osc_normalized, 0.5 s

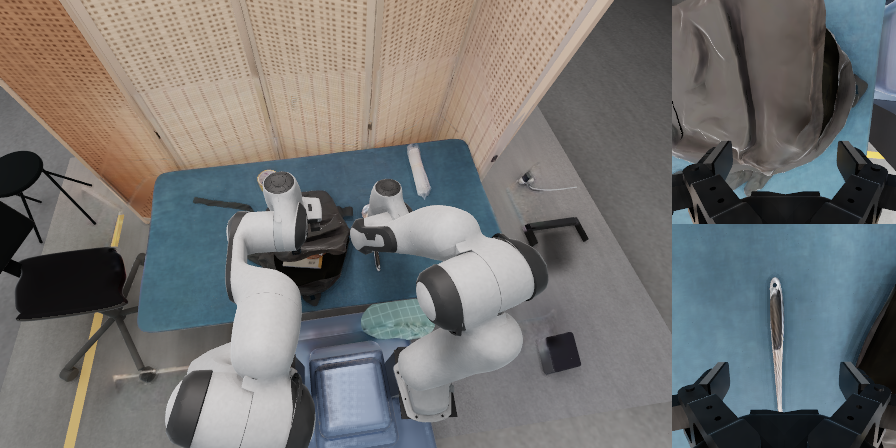R 416 -133 119, 0 1 -100, -2 100 1, 85. L 366 133 266, 7 0 -100, -99 -9 -7, 81. Camera -115 6 1225, 48 0 -88, -4 -100 -2

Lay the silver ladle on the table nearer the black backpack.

[0.002, -0.003, -0.006, -0.005, -0.001, 0.000, -0.99, 0.000, 0.000, 0.000, 0.000, 0.000, 0.000, -0.91]
